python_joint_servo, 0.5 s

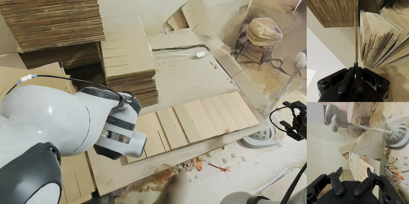R joints -61 16 7 -137 95 121 -61, 466 -565 131, 88 25 -40, -39 -10 -92, 89. L joints -28 3 -2 -151 85 88 -65, 443 316 255, 42 91 -1, -1 -1 -100, 2. Camera -29 -6 929, 59 -5 -80, -8 -100 0
right.servo_j([-1.061, 0.282, 0.116, -2.397, 1.660, 2.114, -1.060])
right.gripper.move(0.089)
left.servo_j([-0.482, 0.059, -0.038, -2.644, 1.482, 1.532, -1.134])
left.gripper.move(0.002)

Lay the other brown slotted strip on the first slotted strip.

left.servo_j([-0.487, 0.066, -0.042, -2.638, 1.460, 1.512, -1.138])
left.gripper.move(0.000)
